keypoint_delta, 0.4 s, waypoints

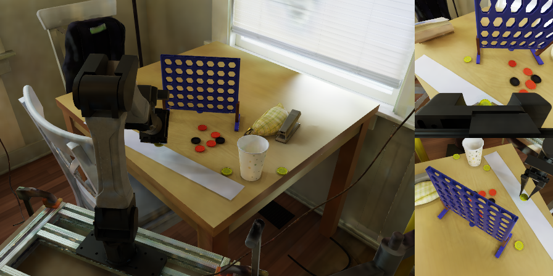R -152 683 923, 10 64 76, 99 -2 -12, 27. Camera 726, 0 59 81, 100 0 0

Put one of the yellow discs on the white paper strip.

R495501500507484511477485517
